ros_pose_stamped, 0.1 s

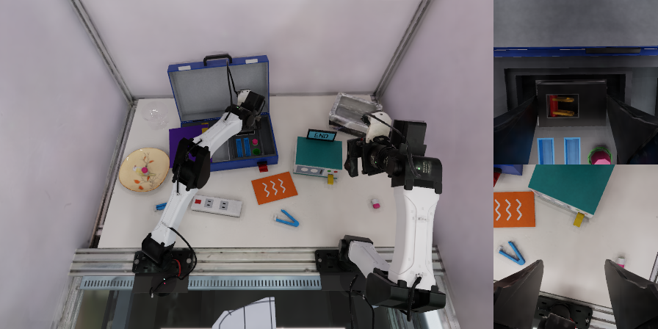R 218 -304 285, 68 18 -71, 25 -97 0, 65. L 533 32 52, 66 9 -75, 12 -99 -1, 72. Camera -179 -3 962, 50 3 -86, 0 -100 -3
right_pose: {position: {x: 0.2181, y: -0.3039, z: 0.2854}, orientation: {x: -0.917, y: -0.116, z: -0.378, w: 0.048}}
right_gripper: {position: 0.0653}
left_pose: {position: {x: 0.5326, y: 0.0316, z: 0.0525}, orientation: {x: -0.933, y: -0.052, z: -0.355, w: 0.027}}
left_gripper: {position: 0.0720}

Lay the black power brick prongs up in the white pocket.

right_pose: {position: {x: 0.2181, y: -0.3039, z: 0.2855}, orientation: {x: -0.917, y: -0.116, z: -0.379, w: 0.048}}
right_gripper: {position: 0.0662}
left_gripper: {position: 0.0839}
